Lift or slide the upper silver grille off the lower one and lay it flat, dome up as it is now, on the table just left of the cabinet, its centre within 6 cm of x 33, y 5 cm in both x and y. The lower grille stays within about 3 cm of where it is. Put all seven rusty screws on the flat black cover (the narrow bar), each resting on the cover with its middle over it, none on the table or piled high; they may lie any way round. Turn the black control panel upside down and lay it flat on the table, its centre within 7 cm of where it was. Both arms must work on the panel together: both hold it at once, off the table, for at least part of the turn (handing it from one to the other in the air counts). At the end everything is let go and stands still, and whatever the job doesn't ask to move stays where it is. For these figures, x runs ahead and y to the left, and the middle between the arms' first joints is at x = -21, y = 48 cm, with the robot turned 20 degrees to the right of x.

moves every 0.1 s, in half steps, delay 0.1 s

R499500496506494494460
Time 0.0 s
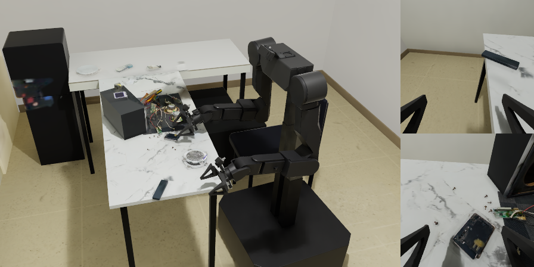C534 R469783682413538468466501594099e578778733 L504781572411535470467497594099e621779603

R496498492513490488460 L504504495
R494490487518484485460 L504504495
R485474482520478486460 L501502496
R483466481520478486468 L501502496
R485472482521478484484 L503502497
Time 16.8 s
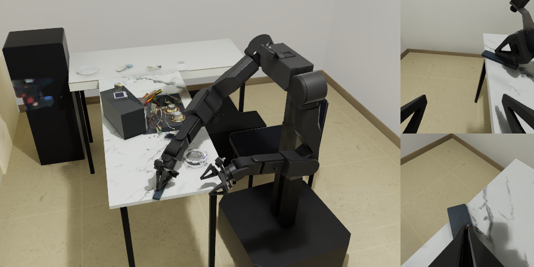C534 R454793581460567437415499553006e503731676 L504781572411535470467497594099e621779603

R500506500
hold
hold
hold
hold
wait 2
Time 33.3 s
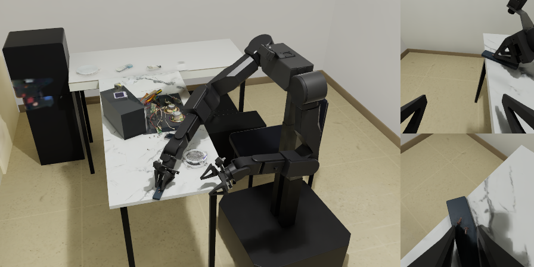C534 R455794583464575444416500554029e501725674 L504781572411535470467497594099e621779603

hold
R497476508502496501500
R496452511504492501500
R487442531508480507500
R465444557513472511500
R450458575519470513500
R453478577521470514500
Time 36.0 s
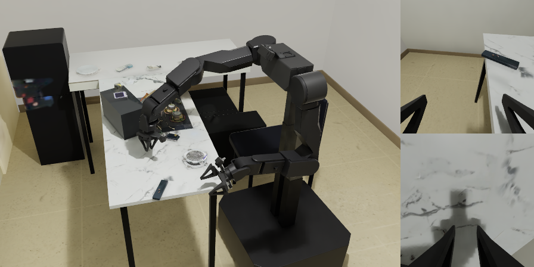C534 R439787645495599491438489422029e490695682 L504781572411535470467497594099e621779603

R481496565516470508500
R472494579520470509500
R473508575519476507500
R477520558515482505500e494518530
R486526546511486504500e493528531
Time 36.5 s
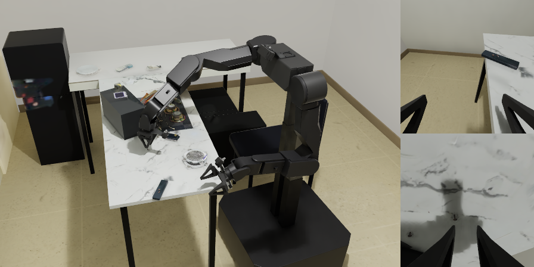C534 R435788655490599502462498407029e489694685 L504781572411535470467497594099e621779603

R506538524498500495500
R506538525
R497520520
R489510517e498518516
R490512516e498520516
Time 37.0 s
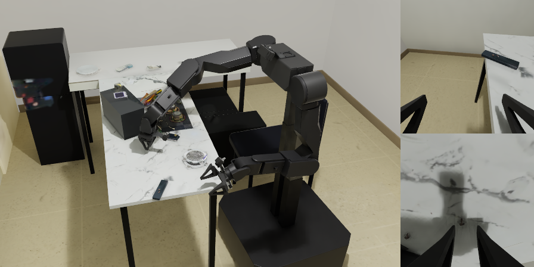C534 R435793658489599505467501406029e489700687 L504781572411535470467497594099e621779603

R504522506495506496500
R502520513
R495514513
R495512509
R498510506
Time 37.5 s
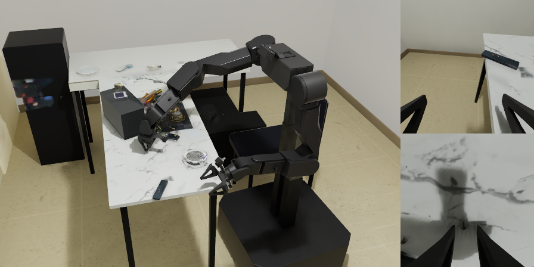C534 R434797659490599504465500406029e489703688 L504781572411535470467497594099e621779603

R502506501
hold
hold
hold
hold
R499500502500500500471
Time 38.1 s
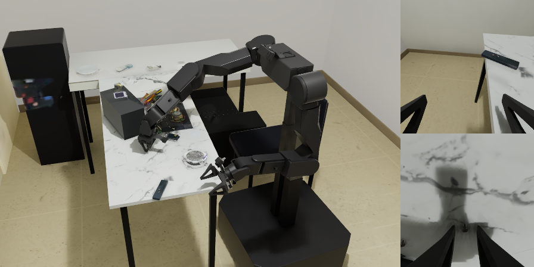C534 R434798659490599504465500406029e490704688 L504781572411535470467497594099e621779603

R499500502500500500471
R499500502500500500484
R499500502500500500495
R499500502500500500495
R499500502500500500495
R501472498500502500495
R501442496498504499495
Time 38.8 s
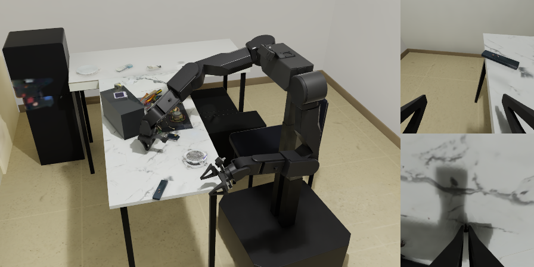C534 R435798660490599505465501406006e490703688 L504781572411535470467497594099e621779603

R508430467489516496495
R503420450480534497495
R507446439478538496495
R515470435477536494495
R515486433479538494495
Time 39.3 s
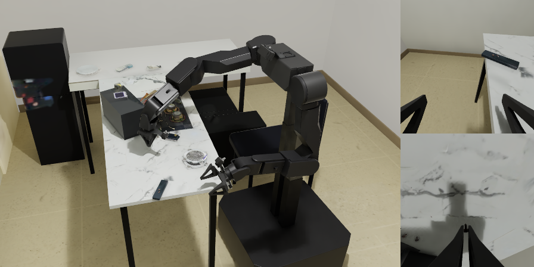C534 R437787652492600499446495416006e488699690 L504781572411535470467497594099e621779603

R523494425477536492495
R532506429479536488495
R530508434481538489495
R525502435478538490495
R525500435478538490495
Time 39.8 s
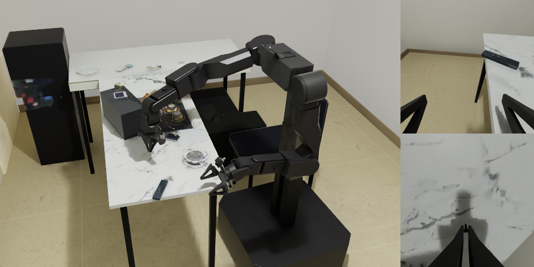C534 R441785636492599486420486442006e490705689 L504781572411535470467497594099e621779603

R527502435478536490495
R531502432476536489495
R532500429476534489495
R535498426476532489495
R533494425477532492495
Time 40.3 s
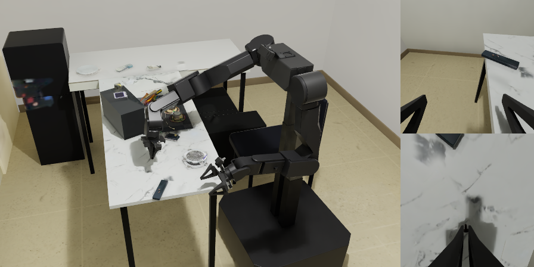C534 R444786625490597477405484472006e491715692 L504781572411535470467497594099e621779603

R537492422477530492495
R537492422477530492495
R534490423477530492495
R536488424476530491495
R537490426477532492495e532550477
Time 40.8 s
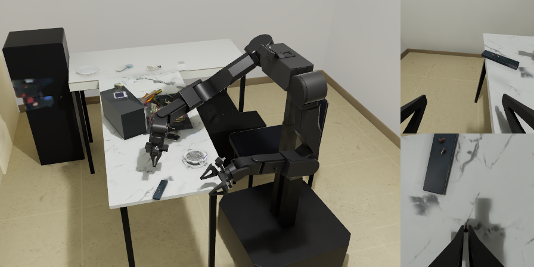C534 R448786611484593467401485507006e496727690 L504781572411535470467497594099e621779603

R537490426477532492495
R535490426477530492495
R529492430480530495495
R525494435482532496495
R524496456489516496495
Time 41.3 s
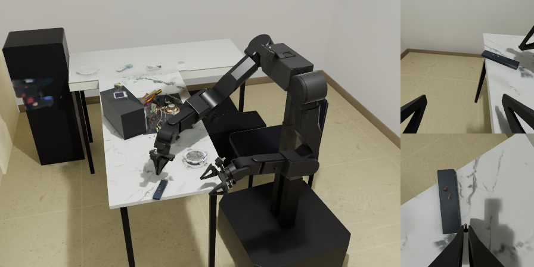C534 R453786596476588459409493540006e503736683 L504781572411535470467497594099e621779603

R523508466491510497495
R507514475491516497495
R511522474493514495495
R518524474495512496495
R511516487497506497495
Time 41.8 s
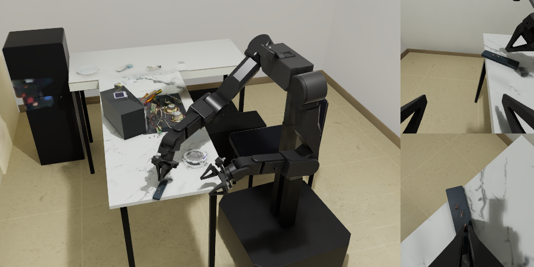C534 R456788588471585456414498552006e508738677 L504781572411535470467497594099e621779603

R507518498e496492499
R499516504e491488501
R497518508
R488514510
R490510509
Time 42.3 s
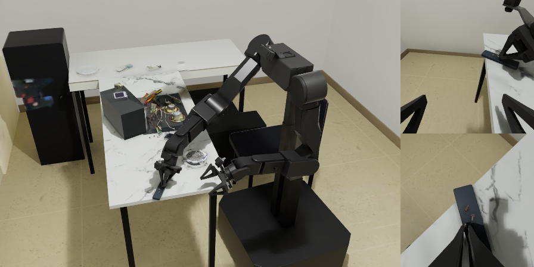C534 R459793586472585455415500553006e509739675 L504781572411535470467497594099e621779603

R492508506
R493504502
R494502504
R496498501
R496498501
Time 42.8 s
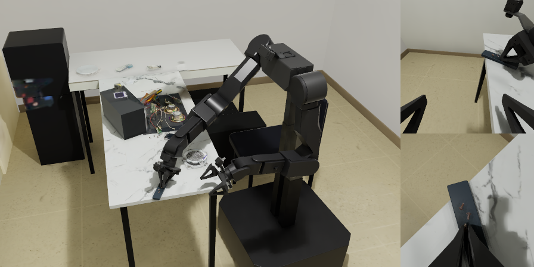C534 R458795587471585455416500554006e509739675 L504781572411535470467497594099e621779603

R497498503
R497498501
R497498501
R497498501
R497498501
R497498501
R497498501
R497498501
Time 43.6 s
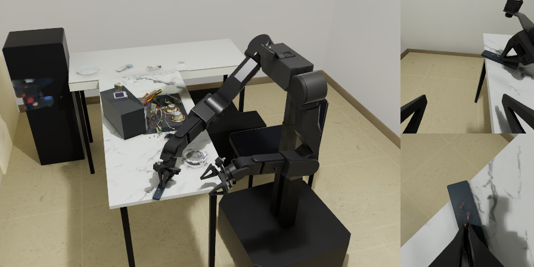C534 R458795587472585455415500553006e508738675 L504781572411535470467497594099e621779603

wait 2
R498496499500500500519
R498496499500500500519
R497470508500498500515
R496446511502494501500
R485442535502482505500
R476456561509474505500
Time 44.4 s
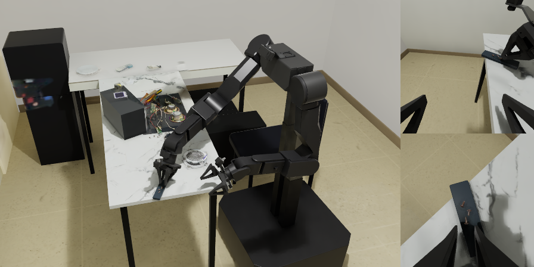C534 R459790588475587457413500549023e507738678 L504781572411535470467497594099e621779603

R467470563508482507500
R469482563508482507500
R485488560511472506500
R484490552509480505500e476478544
R471490562509482505500e472474547
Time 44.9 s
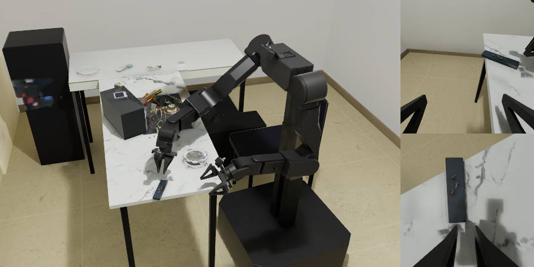C534 R456787602483590460405495529023e501736690 L504781572411535470467497594099e621779603

R473490569514472509500
R479492554509482505500
R477494560509482505500
R483496564513472505500
R477496558511482506500
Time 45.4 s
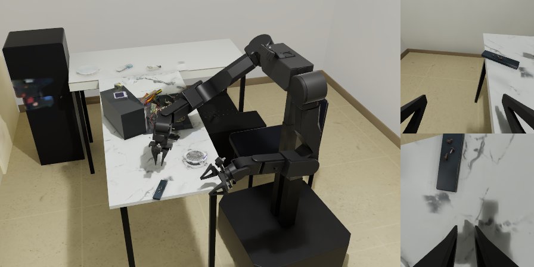C534 R453786615488593465401490507023e496730698 L504781572411535470467497594099e621779603

R471494564511484506500
R478500573514474503500
R475502563511484504500
R466500571513486507500
R474504578517474506500
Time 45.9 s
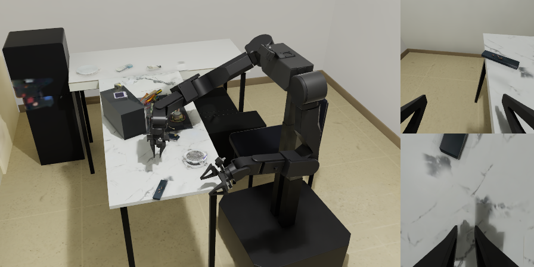C534 R450785628493595470402488486023e492723704 L504781572411535470467497594099e621779603

R472502566514482507500
R468500571514484507500
R474502580517476506500
R473502569515484505500
R469498574514484507500
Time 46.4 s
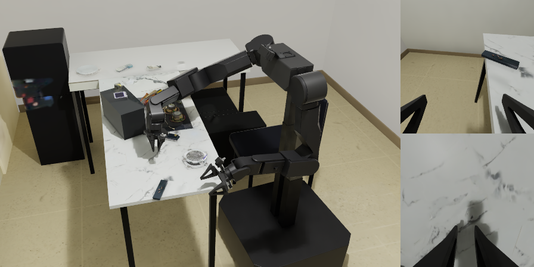C534 R446785642496598479408488464023e489716708 L504781572411535470467497594099e621779603

R474502578516474508500
R478502567515482505500
R475496570514482507500
R476498572514472507500
R480498567515478505500
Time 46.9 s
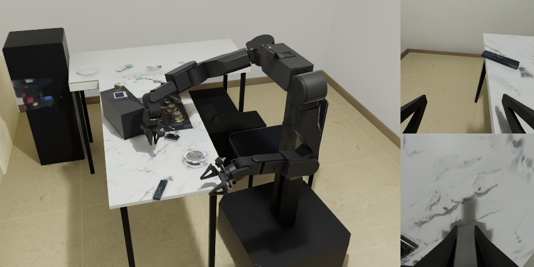C534 R442786656496599487417489445023e487709711 L504781572411535470467497594099e621779603

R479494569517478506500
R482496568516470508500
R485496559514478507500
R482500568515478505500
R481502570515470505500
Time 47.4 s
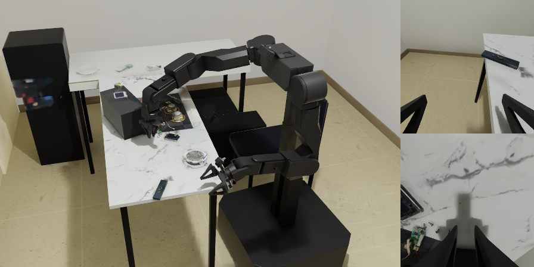C534 R438786671495600496429494429023e486701714 L504781572411535470467497594099e621779603

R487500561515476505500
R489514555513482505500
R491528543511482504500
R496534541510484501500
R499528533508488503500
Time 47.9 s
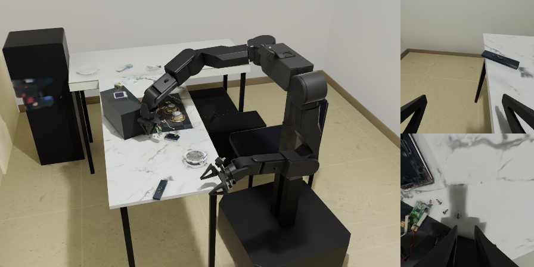C534 R435789681492600503443498418023e486697715 L504781572411535470467497594099e621779603

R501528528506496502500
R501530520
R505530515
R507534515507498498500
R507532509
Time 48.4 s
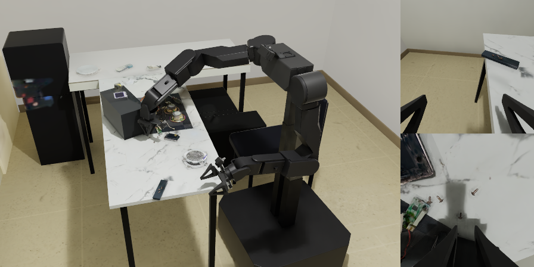C534 R434792684491600504445498416023e486698715 L504781572411535470467497594099e621779603

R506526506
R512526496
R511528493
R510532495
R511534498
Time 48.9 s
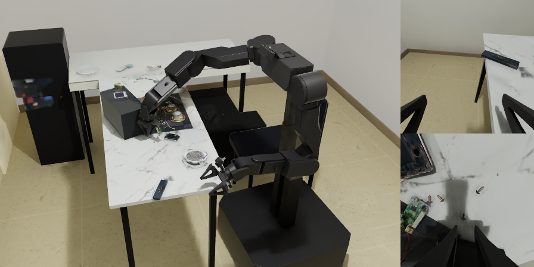C534 R433794685491599505445499417023e486700714 L504781572411535470467497594099e621779603

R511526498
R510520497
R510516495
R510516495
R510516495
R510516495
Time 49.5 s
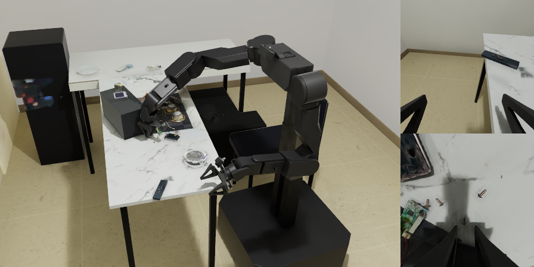C534 R433796686491599505445499417023e486701713 L504781572411535470467497594099e621779603

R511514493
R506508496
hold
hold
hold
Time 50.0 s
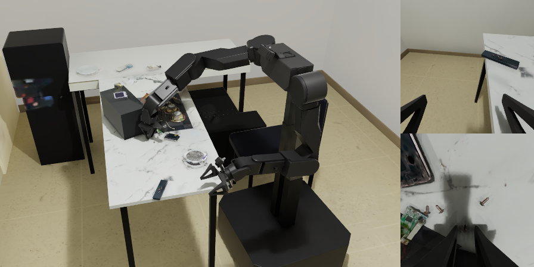C534 R434798685491599506446500416023e486703713 L504781572411535470467497594099e621779603

R500500500500500500477
R500500500500500500477
R500500500500500500490
R500500500500500500495
R500502500500500500495
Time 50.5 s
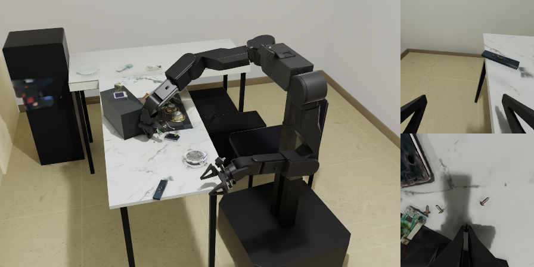C534 R434798685491599506446500416005e486702713 L504781572411535470467497594099e621779603

R500500500500500500495
R501474498
R502448494498502499495
R506428464490516499495
R501414439481530500495
R498434423477534500495
R506462417477534498495
